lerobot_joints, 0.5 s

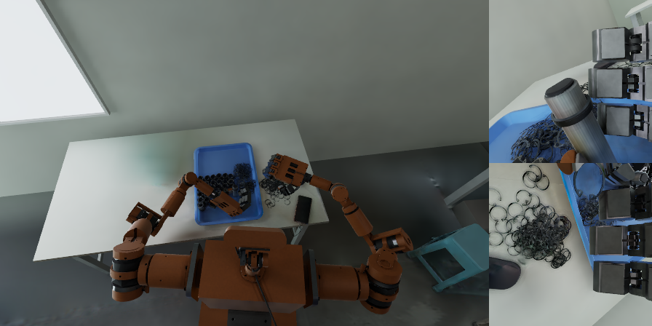R joints 146 -57 -132 -92 -65 -36 112, 511 -119 236, 13 -9 -99, -95 -30 -10, 34, tips -132 -54 130, -138 -98 127, -109 -120 126, -87 -145 113. L joints -127 -76 -57 54 -86 -90 6, 540 106 67, 98 -18 -11, -15 -97 20, 28, tips -134 62 126, -131 103 124, -99 122 122, -75 145 111. Camera -166 12 1399, 56 4 -83, 6 -100 0
{"right_j1.pos": 145.9, "right_j2.pos": -57.3, "right_j3.pos": -132.1, "right_j4.pos": -91.6, "right_j5.pos": -65.0, "right_j6.pos": -36.1, "right_j7.pos": 112.3, "right_grip.pos": 30, "right_thumb_x.pos": -132.2, "right_thumb_y.pos": -54.4, "right_thumb_z.pos": 130.1, "right_index_x.pos": -138.3, "right_index_y.pos": -98.1, "right_index_z.pos": 127.3, "right_middle_x.pos": -108.8, "right_middle_y.pos": -120.3, "right_middle_z.pos": 126.1, "right_ring_x.pos": -86.6, "right_ring_y.pos": -145.4, "right_ring_z.pos": 113.4, "left_j1.pos": -127.4, "left_j2.pos": -76.1, "left_j3.pos": -56.9, "left_j4.pos": 53.9, "left_j5.pos": -85.6, "left_j6.pos": -89.7, "left_j7.pos": 5.7, "left_grip.pos": 23, "left_thumb_x.pos": -134.5, "left_thumb_y.pos": 62.5, "left_thumb_z.pos": 126.0, "left_index_x.pos": -130.5, "left_index_y.pos": 102.7, "left_index_z.pos": 123.6, "left_middle_x.pos": -99.0, "left_middle_y.pos": 121.7, "left_middle_z.pos": 122.3, "left_ring_x.pos": -74.6, "left_ring_y.pos": 145.0, "left_ring_z.pos": 110.7}

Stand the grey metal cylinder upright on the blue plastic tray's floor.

{"right_j1.pos": 146.4, "right_j2.pos": -58.9, "right_j3.pos": -133.0, "right_j4.pos": -91.0, "right_j5.pos": -66.7, "right_j6.pos": -35.3, "right_j7.pos": 113.2, "right_grip.pos": 29, "right_thumb_x.pos": -132.1, "right_thumb_y.pos": -54.4, "right_thumb_z.pos": 130.2, "right_index_x.pos": -138.3, "right_index_y.pos": -98.1, "right_index_z.pos": 127.4, "right_middle_x.pos": -109.0, "right_middle_y.pos": -120.5, "right_middle_z.pos": 126.2, "right_ring_x.pos": -86.7, "right_ring_y.pos": -145.5, "right_ring_z.pos": 113.4, "left_j1.pos": -127.4, "left_j2.pos": -76.2, "left_j3.pos": -56.9, "left_j4.pos": 53.7, "left_j5.pos": -85.6, "left_j6.pos": -89.7, "left_j7.pos": 5.7, "left_grip.pos": 20, "left_thumb_x.pos": -134.5, "left_thumb_y.pos": 62.5, "left_thumb_z.pos": 126.0, "left_index_x.pos": -130.5, "left_index_y.pos": 102.7, "left_index_z.pos": 123.6, "left_middle_x.pos": -95.8, "left_middle_y.pos": 118.3, "left_middle_z.pos": 120.8, "left_ring_x.pos": -71.6, "left_ring_y.pos": 141.6, "left_ring_z.pos": 109.2}
